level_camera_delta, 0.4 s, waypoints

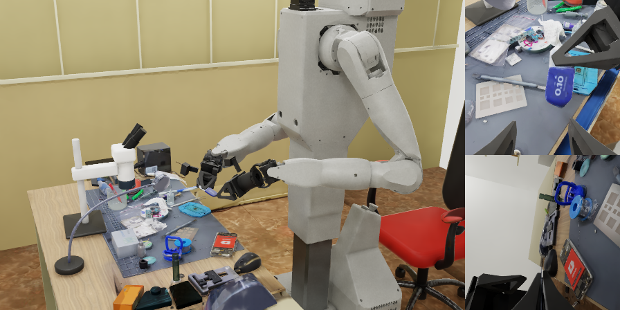R -104 773 1774, -14 14 -98, -23 96 17, 2. L -33 764 1711, -76 53 38, 46 2 89, 46. Camera 908, 0 34 94, 100 0 0

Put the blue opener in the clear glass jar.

R367483582540516527499 L453531521511447486501
